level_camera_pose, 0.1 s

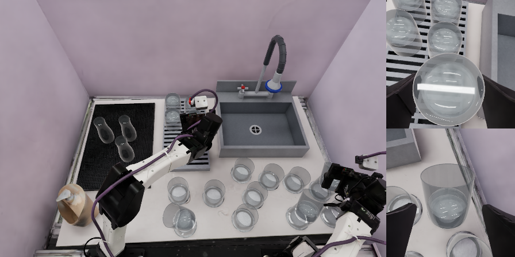R 530 765 325, 28 44 85, 96 -5 -29, 85. L 30 741 542, -8 38 92, 99 -9 13, 70. Camera 934, 1 82 57, 100 -1 0
R633691331528544585596495471085 L507685386492538592599491513070

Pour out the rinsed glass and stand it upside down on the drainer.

L504690385486540590599499516029
